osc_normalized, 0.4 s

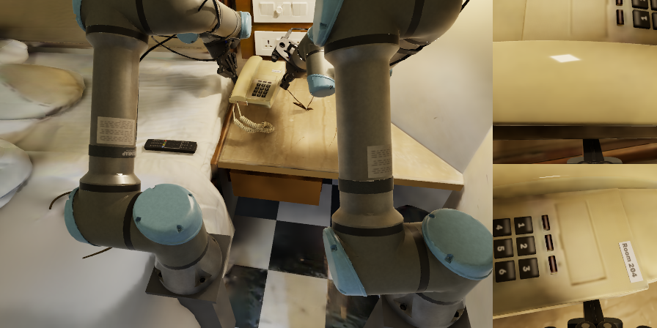R 695 104 297, 42 41 -81, 89 -35 29, 0. L 720 280 285, -6 -37 -93, -99 15 1, 0. Camera -328 2 1023, 65 17 -74, 17 -98 -8

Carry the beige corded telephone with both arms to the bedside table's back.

[-0.005, -0.134, -0.013, -0.002, -0.001, -0.013, 1.00, 0.008, -0.137, -0.011, -0.008, 0.001, -0.025, 1.00]
